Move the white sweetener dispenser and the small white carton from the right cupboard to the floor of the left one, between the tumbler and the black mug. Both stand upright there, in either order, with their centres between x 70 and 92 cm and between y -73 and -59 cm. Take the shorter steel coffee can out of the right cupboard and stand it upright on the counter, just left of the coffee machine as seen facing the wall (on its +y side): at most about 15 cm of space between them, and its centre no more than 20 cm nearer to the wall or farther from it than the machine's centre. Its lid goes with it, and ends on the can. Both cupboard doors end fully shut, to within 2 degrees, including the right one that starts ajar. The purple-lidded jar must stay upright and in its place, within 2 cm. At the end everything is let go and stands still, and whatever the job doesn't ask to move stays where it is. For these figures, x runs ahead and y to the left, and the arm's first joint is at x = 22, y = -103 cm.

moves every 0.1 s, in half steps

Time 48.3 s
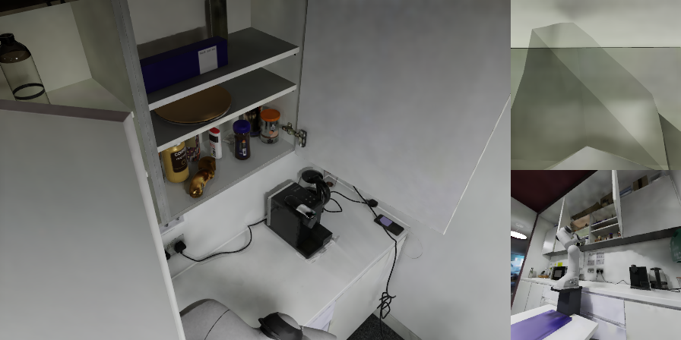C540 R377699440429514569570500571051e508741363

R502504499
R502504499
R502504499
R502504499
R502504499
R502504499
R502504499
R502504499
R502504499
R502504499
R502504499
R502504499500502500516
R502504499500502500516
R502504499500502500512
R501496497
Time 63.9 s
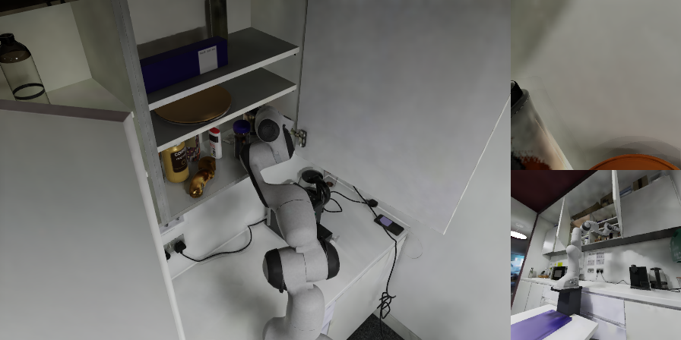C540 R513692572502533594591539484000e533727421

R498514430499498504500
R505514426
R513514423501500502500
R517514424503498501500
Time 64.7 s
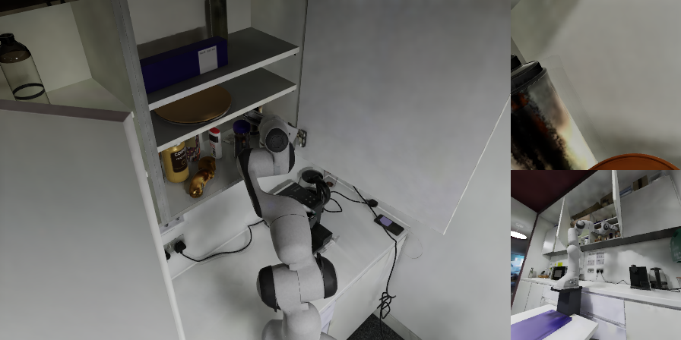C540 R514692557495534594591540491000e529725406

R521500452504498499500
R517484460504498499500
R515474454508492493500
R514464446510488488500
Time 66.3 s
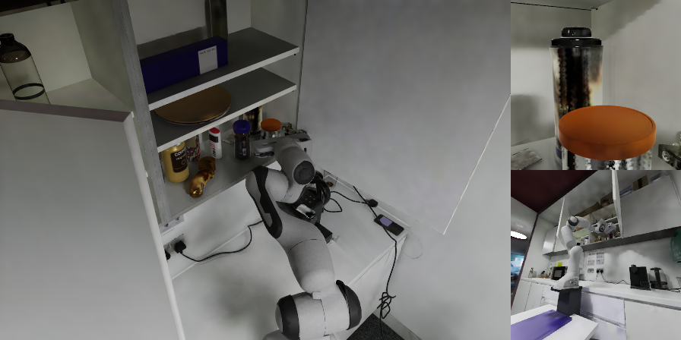C540 R518698538475521594597500526078e541727385

R516514486507500502500
R514510486508500504500
R515510488508500504500
R513508489508502504500
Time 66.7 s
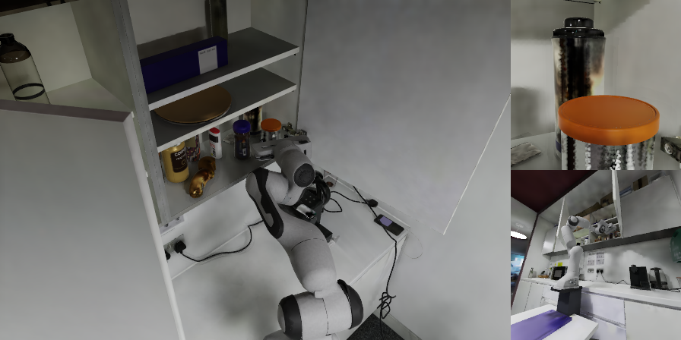C540 R518701538474521594596499527078e542727385

R515504488506502504500
R515498488506502504500
R514494486506502504500
R516492486506502504500
R516492486506502506500
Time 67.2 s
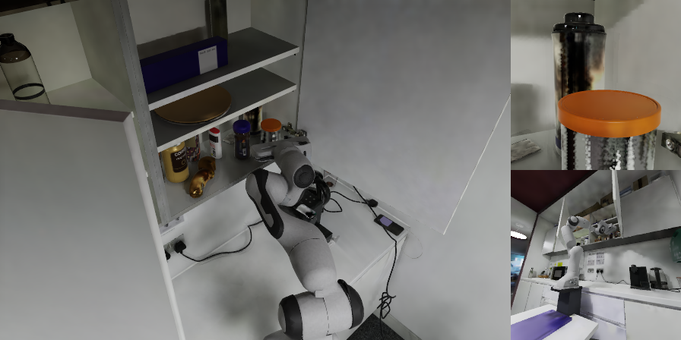C540 R518702538474520594596499527078e542727385

R516492486506502506500
R512496487506502504500
R508498487
R504500488
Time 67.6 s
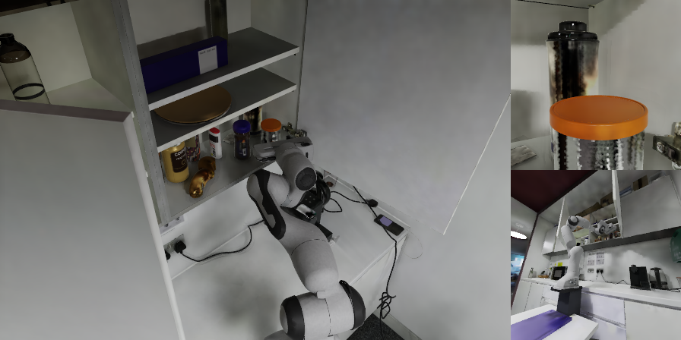C540 R520701538475517595597500526078e543727384

R501500491
hold
hold
hold
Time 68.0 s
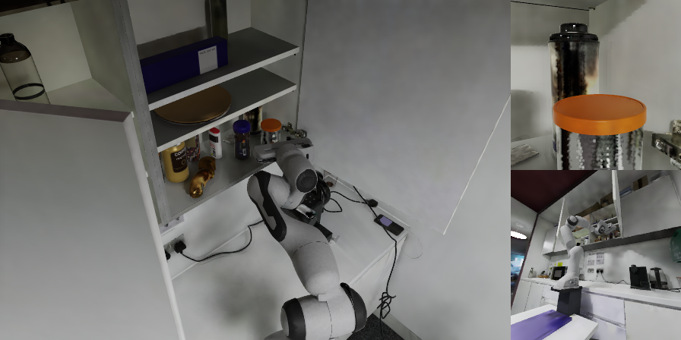C540 R520701536475517595597500526078e544728383

R499500504
R499500504
R499500504
R499500504
R499500504
R499500504
R499500504
R499500504
R499500504
R499500504
R499500504
R499500504
R496500518
R494502532
R490504555500502500500
R487502569
R487498564
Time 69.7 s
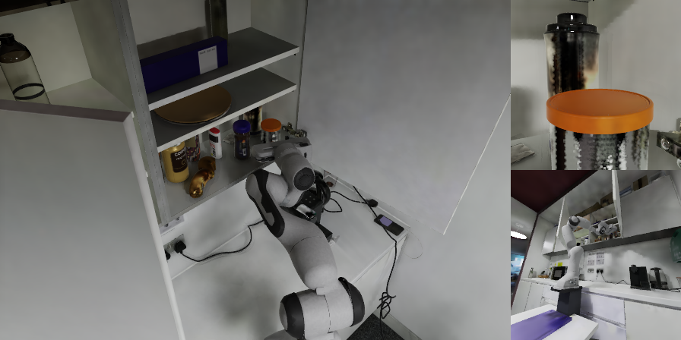C540 R519703541475518595597500525078e543727387

R488494562
R490492555
R491490546
R493490539
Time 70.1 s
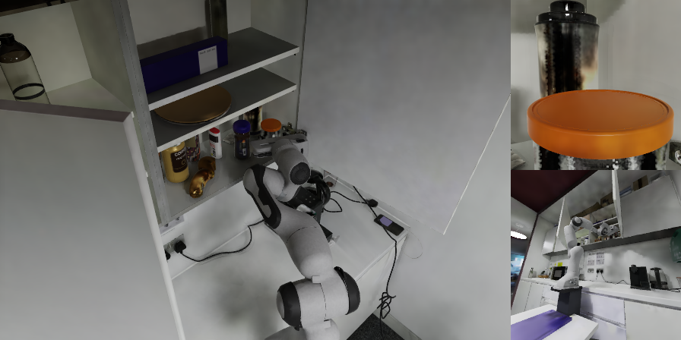C540 R517705548475518595597500525078e541726394

R495490534
R496490529
R498490529
R497490527
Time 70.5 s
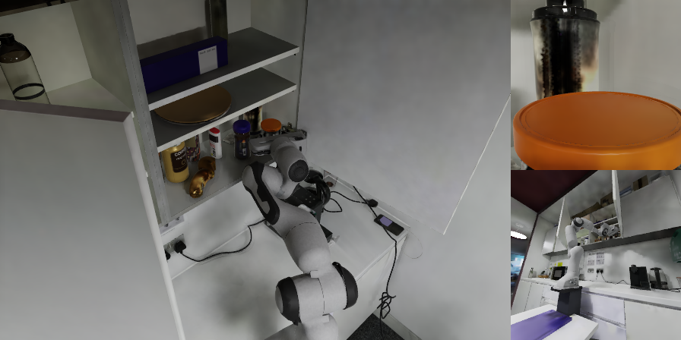C540 R516705551475518595597500525078e541725397

R497490527
R497490522
R500490517
R500488513
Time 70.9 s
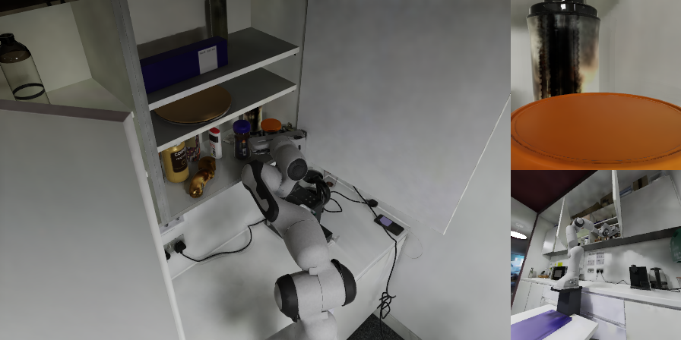C540 R515705554475518595597500525078e540725400

R502488510
R501488508
R503488508
R501490508
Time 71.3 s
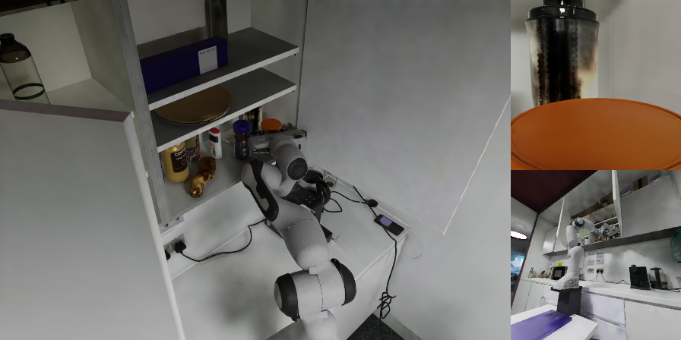C540 R516704554475517595597500525078e540725400

R500494506
R499498504
hold
hold
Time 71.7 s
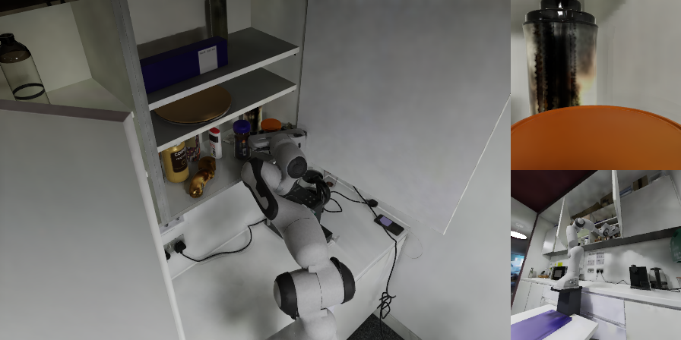C540 R516704555476517595597500525078e540725401

hold
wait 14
R501500497500502500494
R501500497500502500494
R501500497500502500487
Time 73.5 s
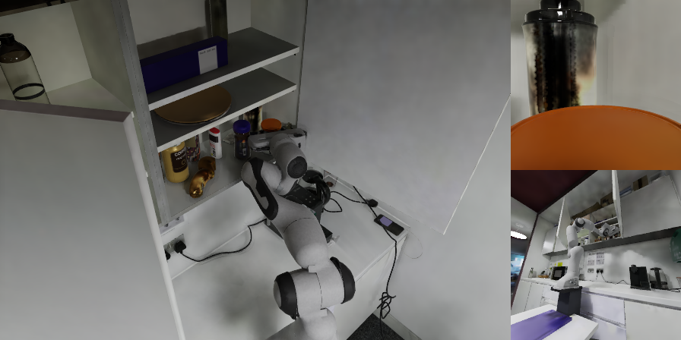C540 R516704555476517595597500525072e540725401

R501500497500502500494
R501500497500502500494
R501500497500502500494
R501500497500502500504
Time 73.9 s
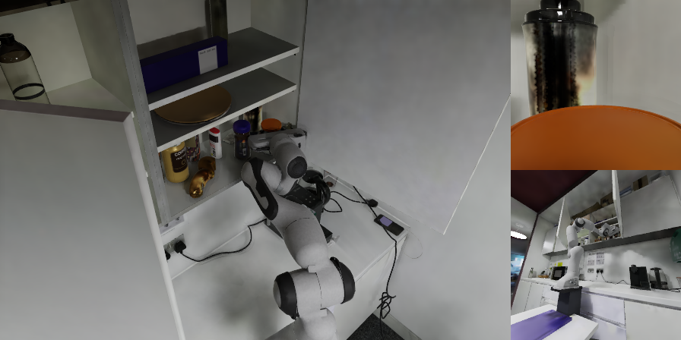C540 R516704555476517596597500525072e540725401

hold
hold
hold
hold
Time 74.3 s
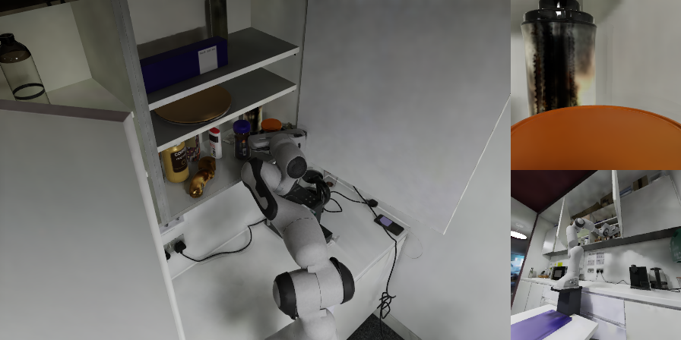C540 R516704555476517596597500524072e539725401

R501490491500498500500
R503480484500496500500
R510474464500490500500
R514470446499482498500
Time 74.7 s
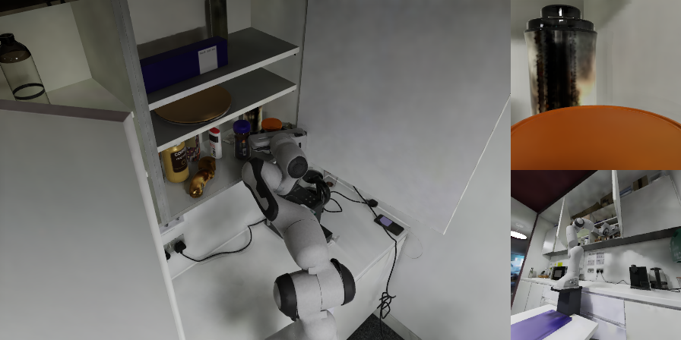C540 R516702553475517595597500525072e541725399

R521470424499474498500
R525474410500466500500
R525482399500460500500
R524486396501456502500
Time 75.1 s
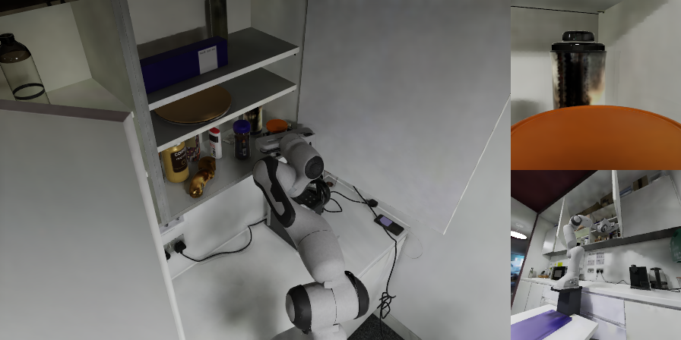C540 R521697542464519591593499537072e549727390

R523496394501450502500
R521504394503444503500
R516530403503440503500
R510552411504440505500
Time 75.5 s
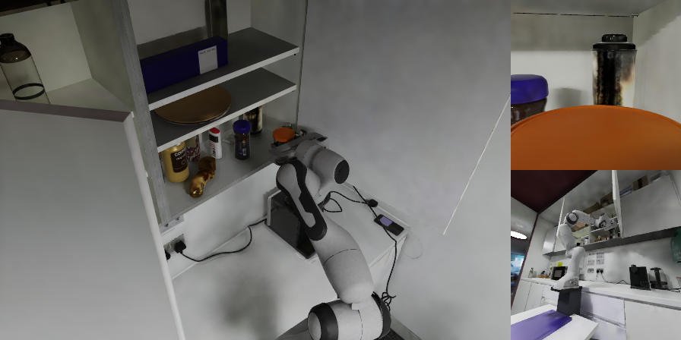C540 R526698527444521580582499557072e562733380

R501592427504442505500
R493624439506442506500
R484656455506446506500
R479674465507450508500
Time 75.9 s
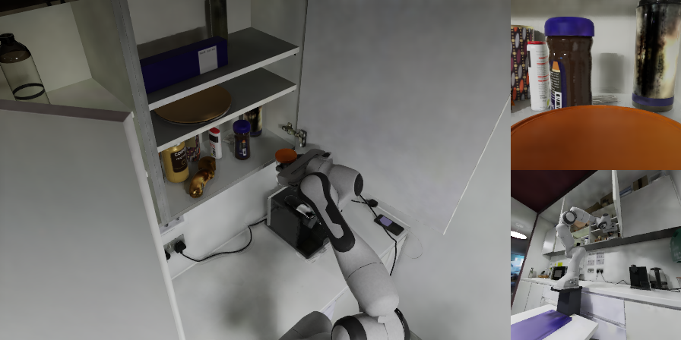C540 R527716520427523565567499575072e576740376

R479680478506456511500
R482680485506462511500
R489674498507468512500
R495670508509474512500
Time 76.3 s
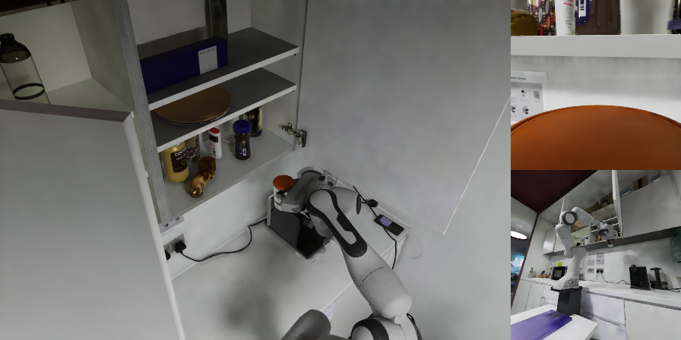C540 R526746518418524552554500584072e588748377

R501666521509480514500
R505664532509486514500
R510664539509492514500
R511664541509496512500
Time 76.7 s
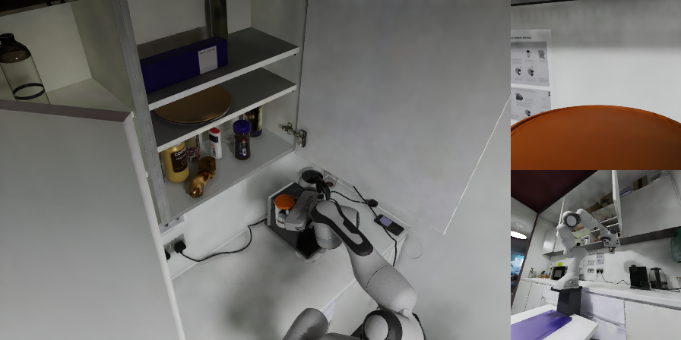C540 R529774522415523547548501588072e596754384

R510666539509498512500
R509666537509500512500e573580578
R508670533509500512500
R506672530508500510500
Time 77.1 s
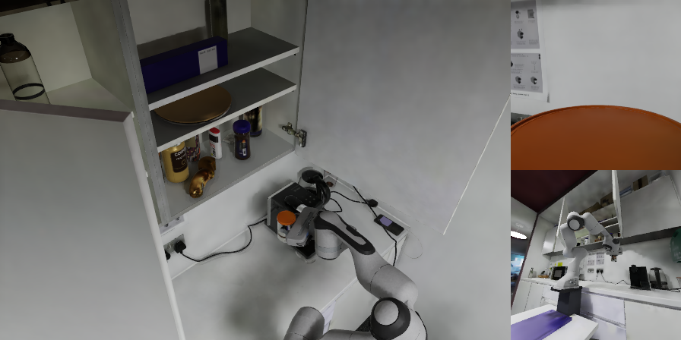C540 R532801526414522547548502588072e604761393

R503674526510500509500
R503678526509500507500
R501676527508500505500
R500676530508500505500
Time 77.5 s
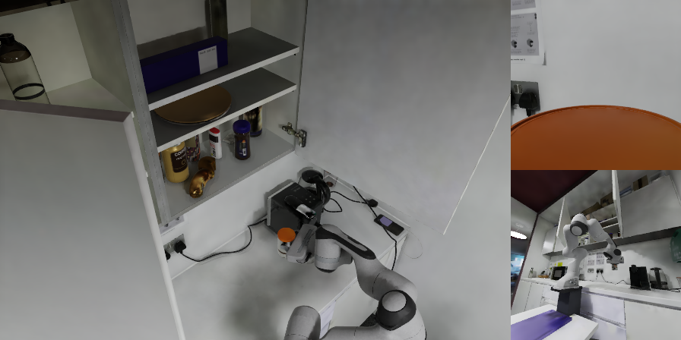C540 R533828526414521546547502588072e611773403

R502660533508500505500e543630572
R503646537508500505500e535624566
R503628537508500505500
R503616537508500505500
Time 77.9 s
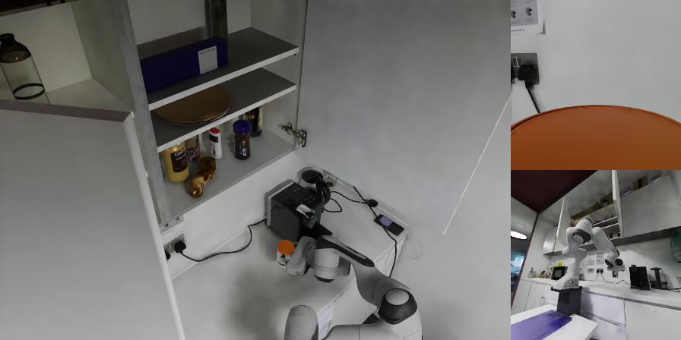C540 R533849527412519544546503589072e615786410

R502602535507500502500
R503592531506500500500
R502578529508500499500e504562539
R503568526508500499500e503556533
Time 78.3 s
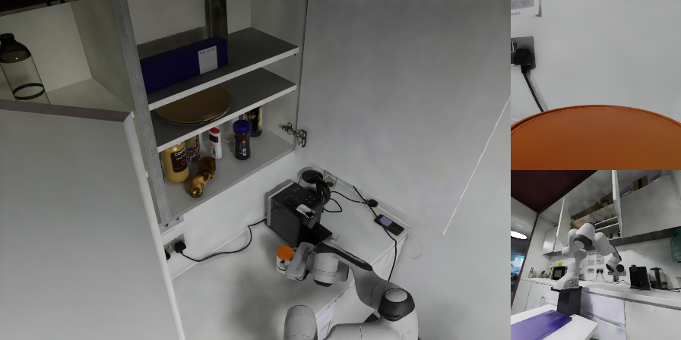C540 R533860529412519544545503589072e616794414

R502550523506500500500
R503536520506500500500
R502526518506500500500
R502522516508500497500
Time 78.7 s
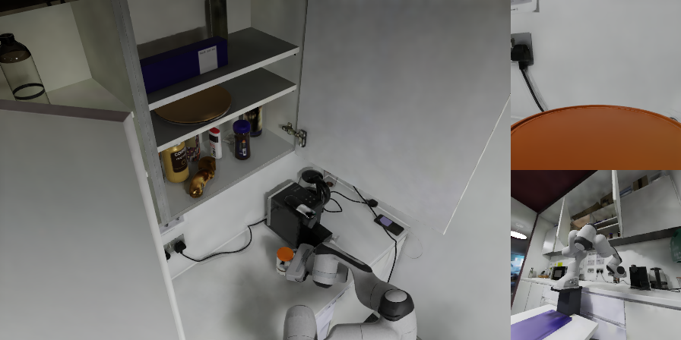C540 R533863530412518544545503589072e617797415

R502522516508500497500
R501522515506500498500
R501520515
R500516511
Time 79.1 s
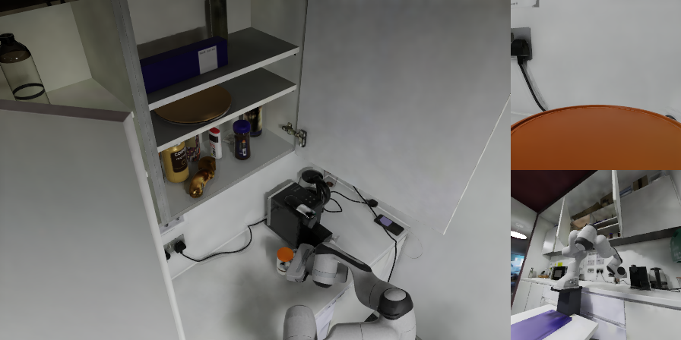C540 R534865531412518544545501589072e616798417

R500508506
hold
R502496499
R503494497
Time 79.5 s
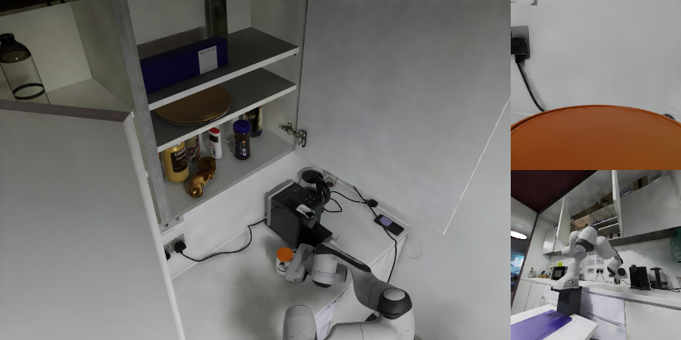C540 R533866532412517545545500589072e616800418

R503494497
R503494497
R503494497
R503494497
R503494497
R502496495
R501496496
R501496496
R499498496
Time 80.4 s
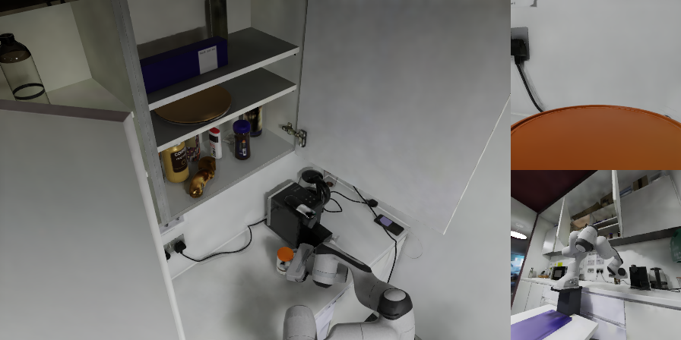C540 R534866532412517545546500589072e617799417

R499498496
R496500495
R499500496
hold
hold
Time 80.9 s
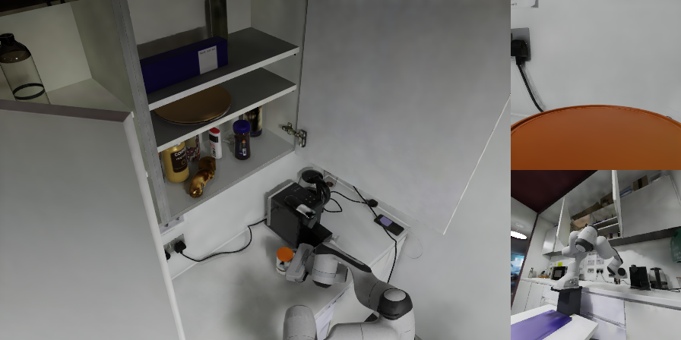C540 R534866532412517545545500589072e617800417

R501512497
R501522497
R499532498
R500540500
R499538503
R498536505
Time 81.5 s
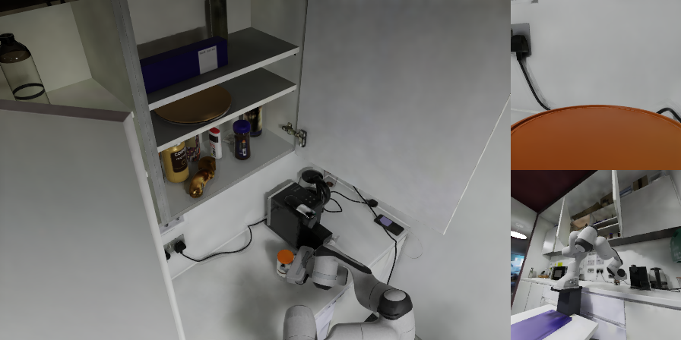C540 R534869531412518545546501589072e617800417

R497534510
R496532512
R495534515
R495536515
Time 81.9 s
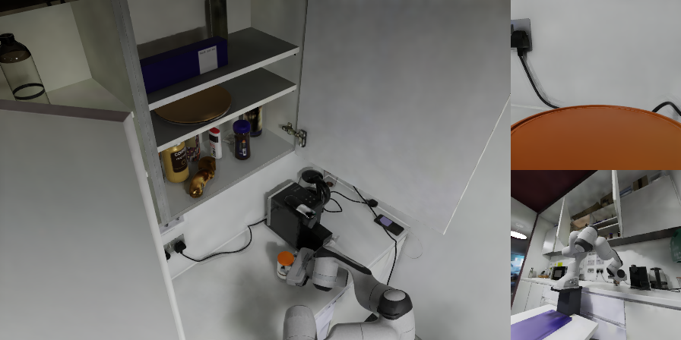C540 R534871530412519545546501589072e617800417

R493532517
R493528517
R493522517
R493520517e497522520
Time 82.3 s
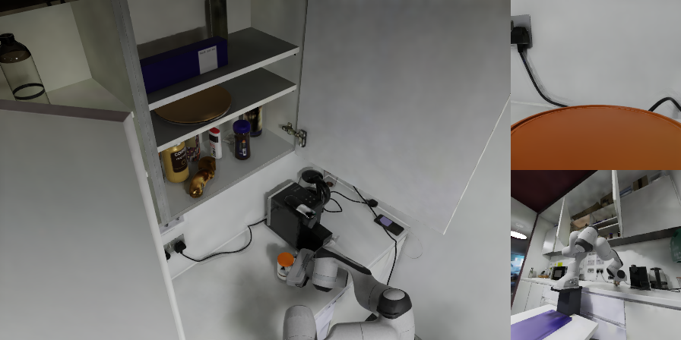C540 R535872530413519544546501589072e617801418

R493518517e497522520
R493516517
R495512515
R497508510
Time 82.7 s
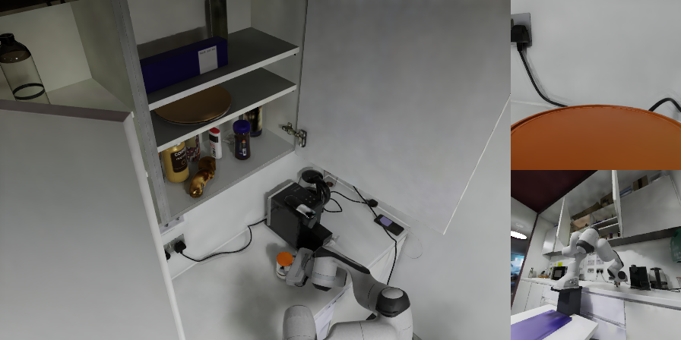C540 R534874532412518544545500589072e616802420

R501508502
R502508499
R503508497
R503508497
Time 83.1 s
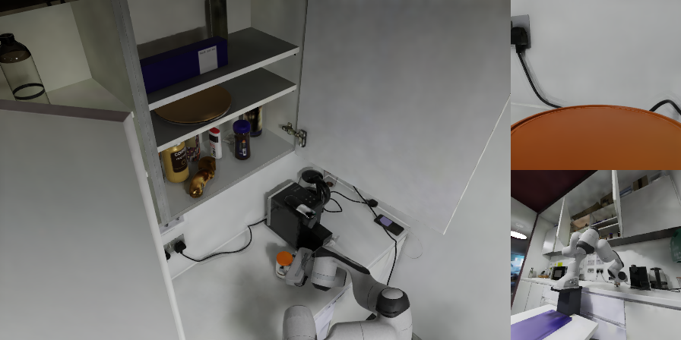C540 R533874532412517544545500589072e616803420

R503508497499502498514
R503508497499502498507
R503508497499500498506
hold
